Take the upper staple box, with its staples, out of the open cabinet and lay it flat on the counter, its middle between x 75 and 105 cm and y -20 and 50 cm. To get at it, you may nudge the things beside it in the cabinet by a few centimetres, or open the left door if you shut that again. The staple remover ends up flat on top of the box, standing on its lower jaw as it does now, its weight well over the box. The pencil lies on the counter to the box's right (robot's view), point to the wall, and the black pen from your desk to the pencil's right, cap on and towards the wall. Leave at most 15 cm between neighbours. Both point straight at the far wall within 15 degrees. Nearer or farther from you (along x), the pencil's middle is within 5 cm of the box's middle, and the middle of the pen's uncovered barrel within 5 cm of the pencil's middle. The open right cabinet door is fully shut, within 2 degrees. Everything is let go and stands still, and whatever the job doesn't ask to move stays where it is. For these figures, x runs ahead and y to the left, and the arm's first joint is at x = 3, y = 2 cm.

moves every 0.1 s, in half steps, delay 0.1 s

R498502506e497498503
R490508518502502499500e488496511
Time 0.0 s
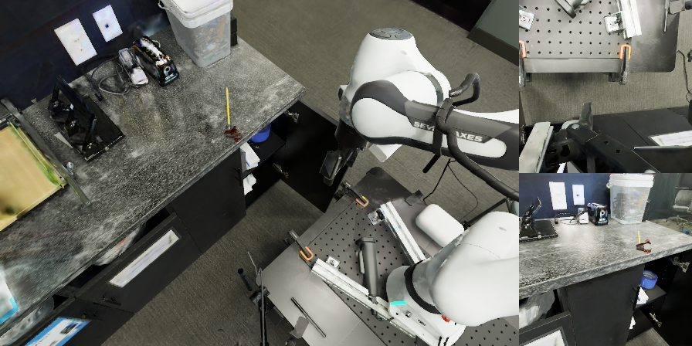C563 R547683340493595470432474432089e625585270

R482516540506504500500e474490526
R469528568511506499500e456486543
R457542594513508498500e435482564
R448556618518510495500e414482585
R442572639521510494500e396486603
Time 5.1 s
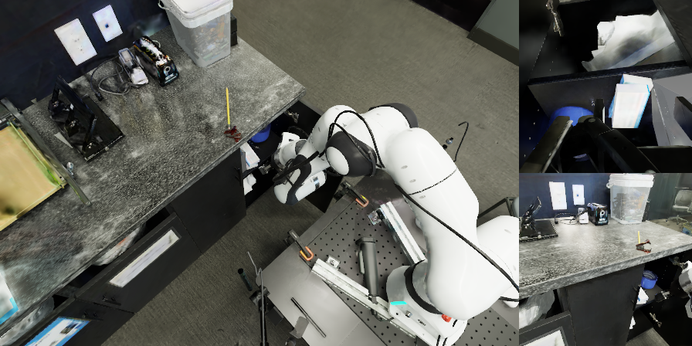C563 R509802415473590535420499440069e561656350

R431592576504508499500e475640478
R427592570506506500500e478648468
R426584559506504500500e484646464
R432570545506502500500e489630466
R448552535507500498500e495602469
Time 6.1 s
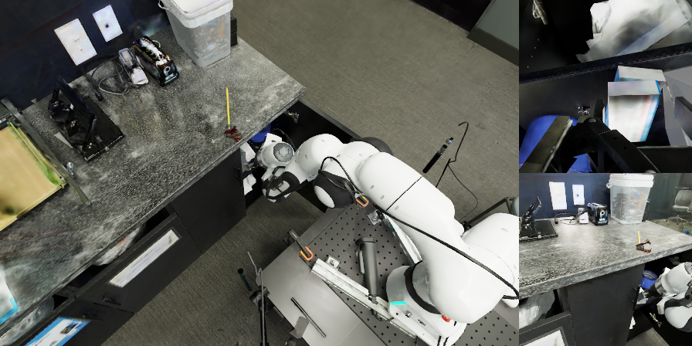C563 R494820428473588539417498445069e558685345

R498504506
R499504504
hold
R499504498
R499502496
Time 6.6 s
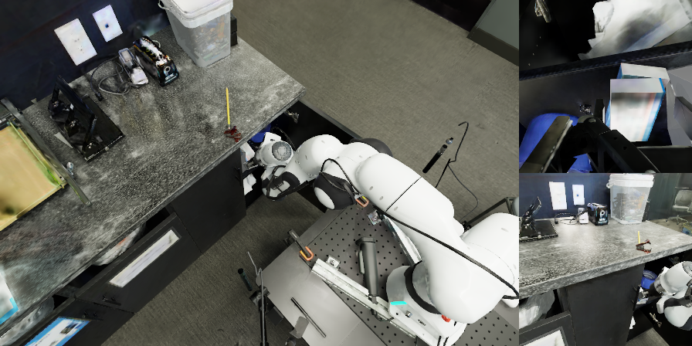C563 R494820429474588539417500444069e558686345

hold
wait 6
R496508505
R495516511
R492526514
R489532517
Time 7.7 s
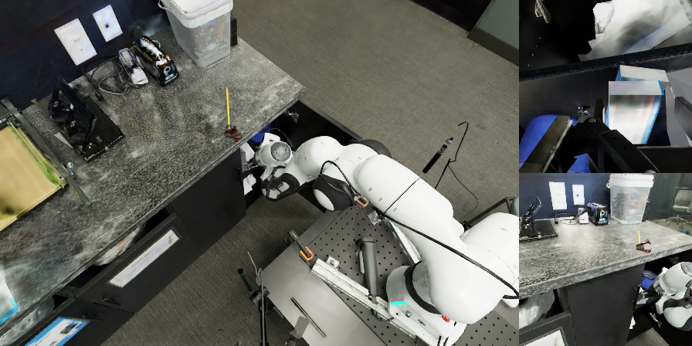C563 R494821429475589538417501444069e558687344

R489530517
R489526517
R491520516
R492516514
R492512512
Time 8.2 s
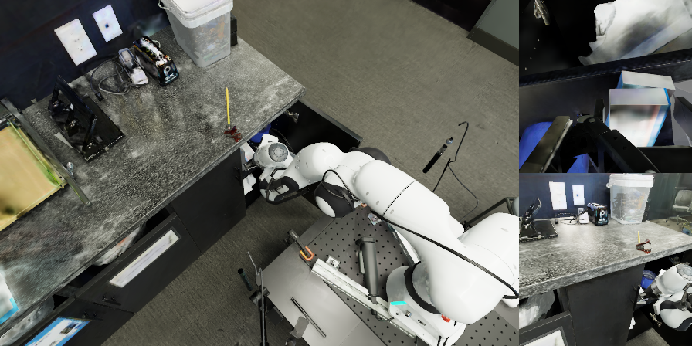C563 R493825431475589539417501444069e560694342

R493508510
R496506507
R496504507
R496504505
R496504505
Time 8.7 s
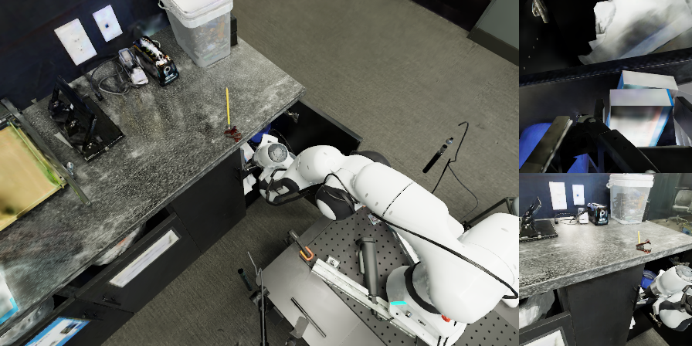C563 R492826432475589539417501445069e561697342

R499502504499500502460
R499502502500498500460
R499502502500498500460
R500502500500498500460
R501502498500498500460
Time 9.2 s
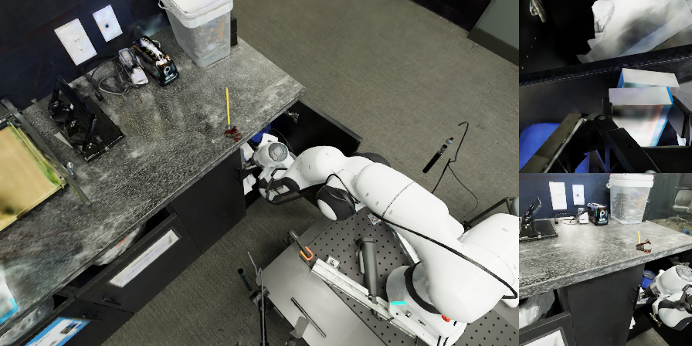C563 R492827432474588539417500445055e562699342

R501504498500500500460
R506486493500500500460
R512470489
R515456486
R518444482
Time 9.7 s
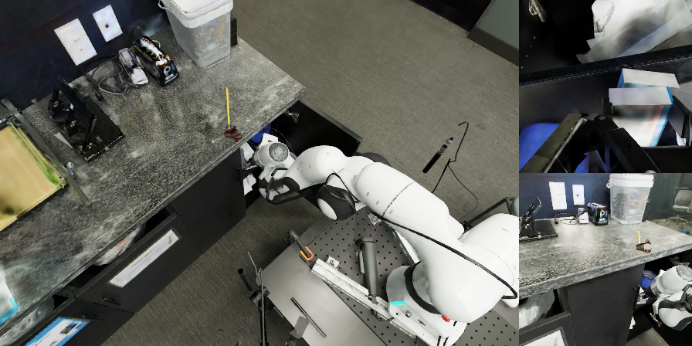C563 R492826432474588539417500444055e562698342

R515446486
R514454489
R512464489
R509472490
R507476492
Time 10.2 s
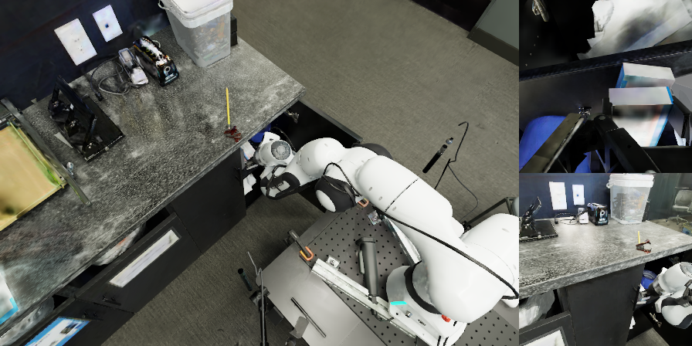C563 R493822431474589538417499444055e560690344

R506476493
R509482492
R514494488
R520508483
R520518483
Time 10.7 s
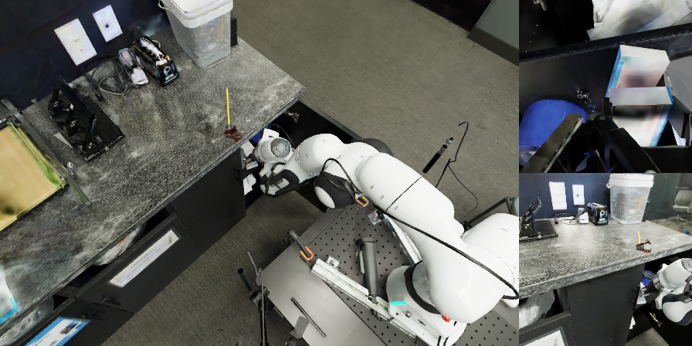C563 R492817432473588540418500443055e559686345

R515518486
R506512493
R498506499
R495500503
R494500505
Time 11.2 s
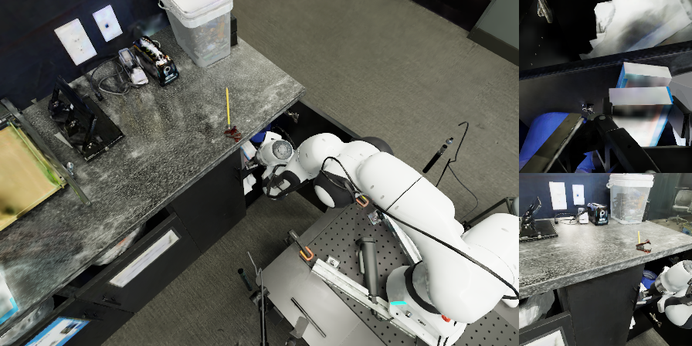C563 R495819430474589538417500444055e558685345

R494500505
R496500505
R496500505
R496502505
R497502503
R499504502
R500506500
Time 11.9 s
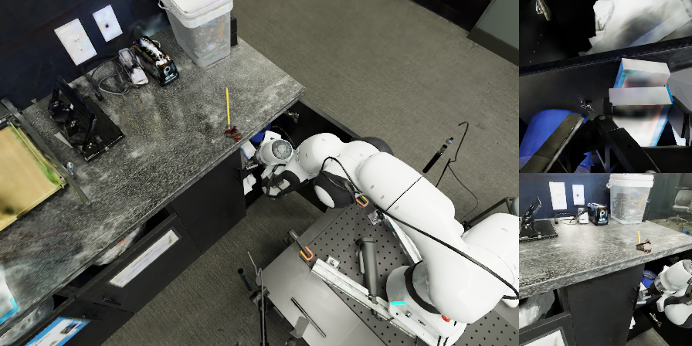C563 R494819430474588539417500444055e558685345

R500506500
R500506500
R500504500
hold
hold
hold
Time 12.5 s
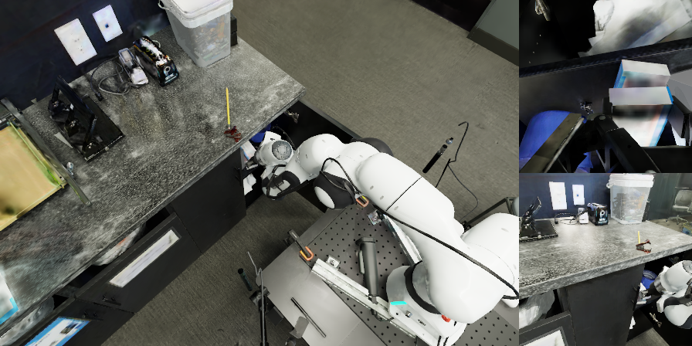C563 R494819430474588539417500444055e558685345

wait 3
R524482482
R544464463497498497490
R566432438495496496490
R581404418493494494490
R584378402492492493490
R566394413492492493490
